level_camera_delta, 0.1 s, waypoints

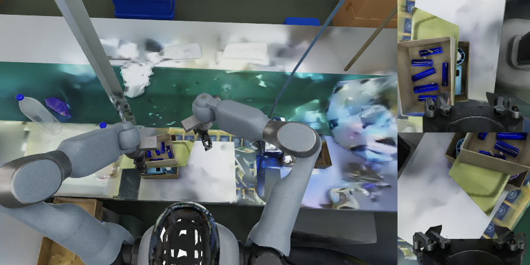R 21 1112 459, -3 100 -5, -49 3 87, 94. L -210 1058 333, 6 100 0, 8 0 -100, 69. Camera 1267, 1 91 42, 100 -1 0

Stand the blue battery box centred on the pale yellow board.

done
